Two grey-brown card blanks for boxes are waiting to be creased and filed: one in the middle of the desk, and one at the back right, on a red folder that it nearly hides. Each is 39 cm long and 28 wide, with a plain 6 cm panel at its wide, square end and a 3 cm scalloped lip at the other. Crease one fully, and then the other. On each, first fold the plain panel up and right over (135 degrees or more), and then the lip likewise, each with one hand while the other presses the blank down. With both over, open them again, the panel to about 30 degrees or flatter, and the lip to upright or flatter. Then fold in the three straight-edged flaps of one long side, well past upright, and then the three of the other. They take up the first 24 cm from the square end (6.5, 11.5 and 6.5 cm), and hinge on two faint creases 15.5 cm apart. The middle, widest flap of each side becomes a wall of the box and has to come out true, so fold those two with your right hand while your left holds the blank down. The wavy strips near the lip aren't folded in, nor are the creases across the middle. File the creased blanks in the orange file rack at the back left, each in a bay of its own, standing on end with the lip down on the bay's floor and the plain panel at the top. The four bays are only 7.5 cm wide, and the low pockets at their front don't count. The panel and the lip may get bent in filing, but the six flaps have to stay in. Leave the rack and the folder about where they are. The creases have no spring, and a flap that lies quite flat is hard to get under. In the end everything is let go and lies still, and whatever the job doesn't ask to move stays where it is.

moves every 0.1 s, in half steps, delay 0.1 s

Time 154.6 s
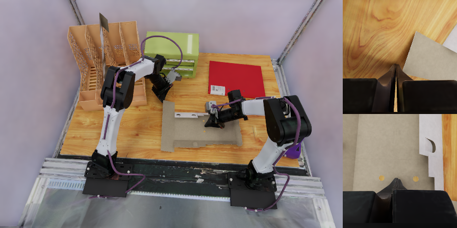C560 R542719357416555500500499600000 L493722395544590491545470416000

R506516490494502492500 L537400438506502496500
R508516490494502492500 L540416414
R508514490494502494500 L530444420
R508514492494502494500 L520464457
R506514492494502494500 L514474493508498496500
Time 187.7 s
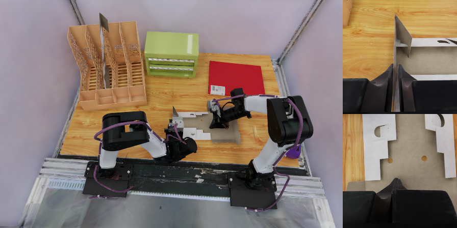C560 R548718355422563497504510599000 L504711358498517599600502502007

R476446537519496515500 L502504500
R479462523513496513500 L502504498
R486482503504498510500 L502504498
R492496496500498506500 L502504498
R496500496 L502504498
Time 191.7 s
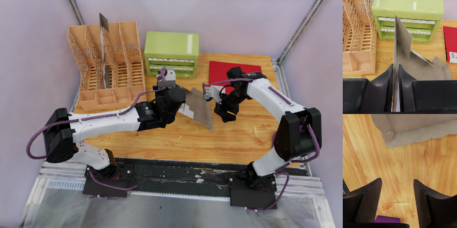C560 R560696358465594504519503598055 L495656374495517598600500505007

R506492508 L483386525504500502500
R504494502 L483386525
R500498500 L483386525504500502500
L483390525
L485396525502500504500
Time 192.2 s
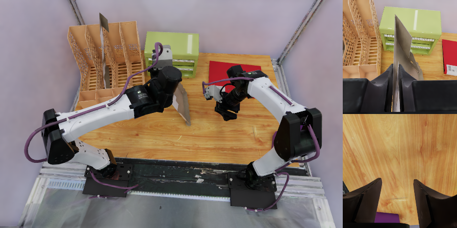C560 R561695359468594506520501598055 L492637379492515599600499508007

L487402527502500506500
L487406527500500506500
L487406527502500506500
L477406525
L467408522502500506500
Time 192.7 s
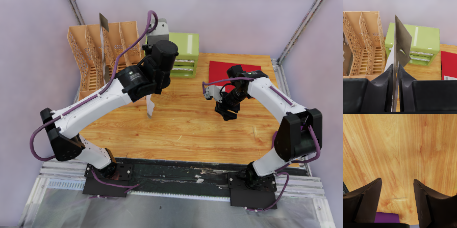C560 R561694359468594506520501598055 L489619384489513599599498511007

L461412520
L445426515
L432442509502502506500
L424456506502502506500
L418460496
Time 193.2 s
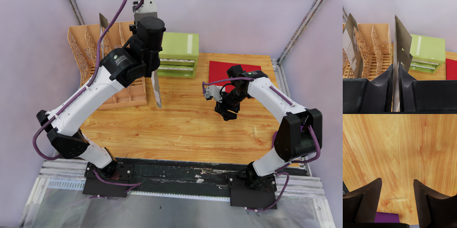C560 R561694359468594506520501598055 L479608389486513598599501514007

L419460488508504500500
L429468485508504498500
L445476489506506500500
L466482496506506500500
L476488499504506502500
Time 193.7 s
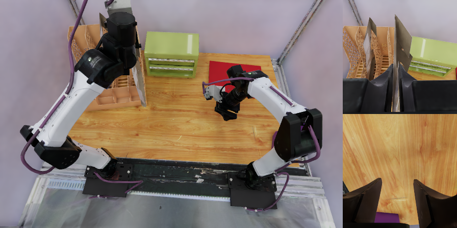C560 R561694359468594506520501598055 L464604387483512598598500518007

L482490499504506502500
L482484497506506502500
L480480495508504500500
L480476495508504500500
L480474497510504500500
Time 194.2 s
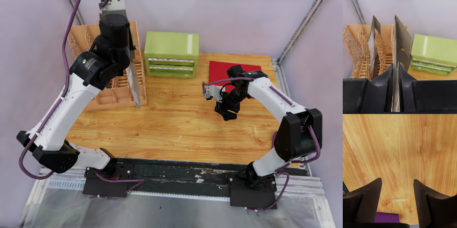C560 R561694359468594506520501598055 L460606387483513598598501517007

L482476497510504500500
L488478497508504500500
L494472498510504498500
L498470500510504498500
L500470500510504498500
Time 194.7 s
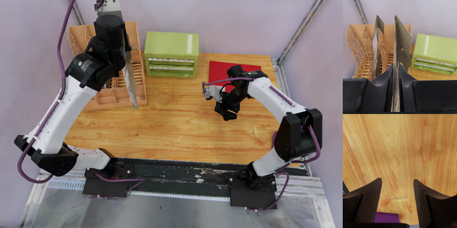C560 R561694359468594506520501598055 L457607387482514597598502518007

L500470500510504498500
L500470500510504498500
L498470498510504498500
L498472498510502496500
L498476498510502496500
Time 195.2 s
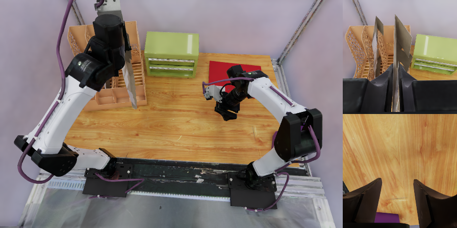C560 R561694359467594506520501598055 L457606387484513598599503516007

L500482498506500496500
L500490500
hold
hold
L502504502
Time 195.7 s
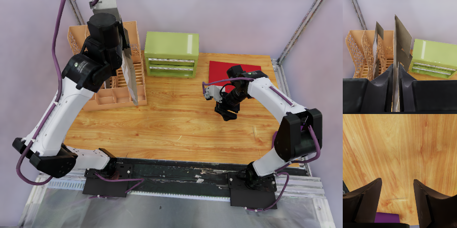C560 R561695359467594506520501598055 L456602387484509598599500516007

L502506502
L502506502
L502508502
L502506502
L500506500
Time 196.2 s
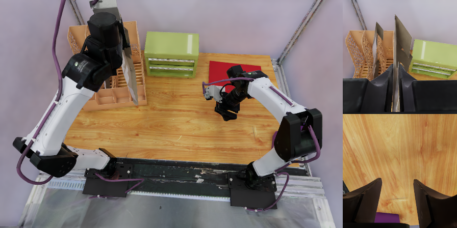C560 R561695359467594506520501598055 L457602387484509598599500516007

L500504500
L500504498
hold
hold
hold
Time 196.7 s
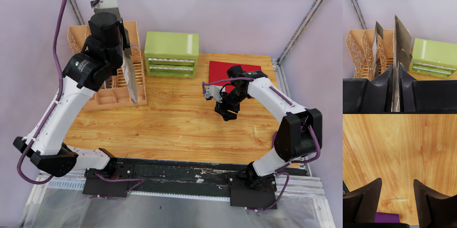C560 R561695359467594506520501598055 L457603387484510598599501516007

hold
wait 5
L501500524
L502500548
L502500576
L505502594
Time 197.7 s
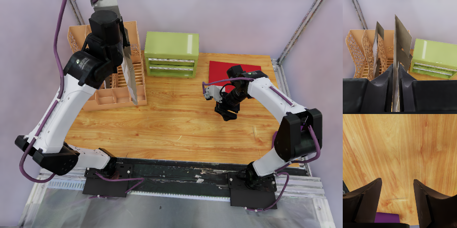C560 R561695359467594506520501598055 L456603390483511598599501517007

L508496590504504500500
L504490588506506498500
L500480586510508498500
L496476580510506500500
L496478584510506500500
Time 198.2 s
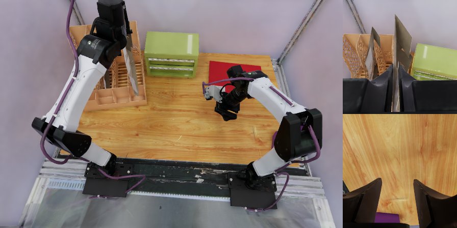C560 R561695359467594506520501598055 L455606407482514597598500518007

L498482590508506502500
L496482586508506502500
L492504580506506504500
L494526574506506504500
L497524554506506504500
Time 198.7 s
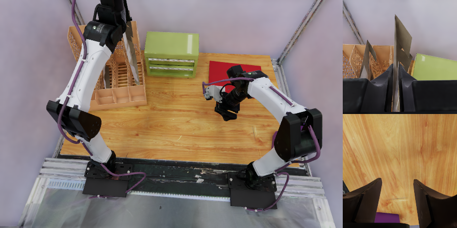C560 R561695359467594506520501598055 L453607423482513598598499518007

L498542546506504504500
L502566540500504504500
L500564532
L497564530500502502500
L495558530504502500500
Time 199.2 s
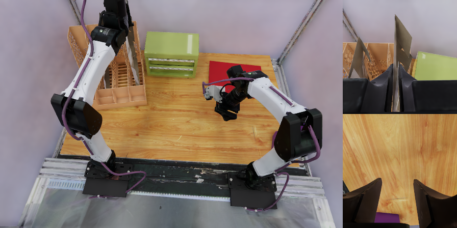C560 R561695359467594506520501598055 L453618430484516597599500517007

L495550526
L495548524502502500500
L495538522502502500500
L497534522
L499542522498502500500
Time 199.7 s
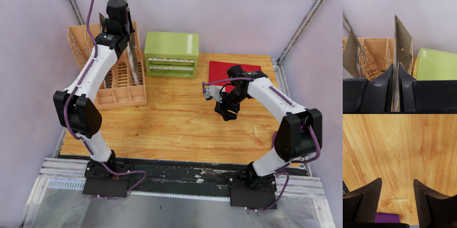C560 R561695359467594506520501598055 L452627433484517597599500516007

L499536518
L499524514
L498516510
L498512508
L498512508502500500524
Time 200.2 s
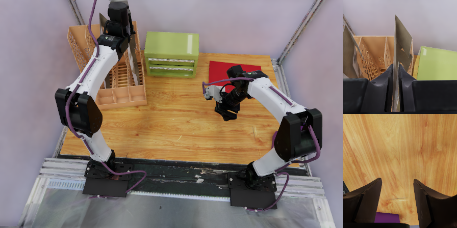C560 R561695359467594506520501598055 L452630435484519597599501516007

L498512508502500500524
L498512506500500500519
L498512504
L498508504
L500506502
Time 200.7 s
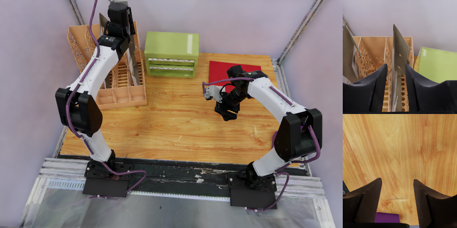C560 R561695359467594506520501598055 L452631435484518597599500516030

L500506500
hold
hold
L503474478
L506446456
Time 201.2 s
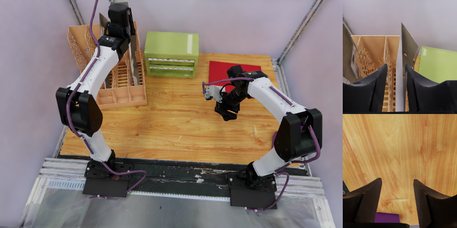C560 R561695359467594506520501598055 L452632436484519597599500516030

L509432437
L506412424
L510396413508500498500
L508392410508498498500
L502418412506496498525
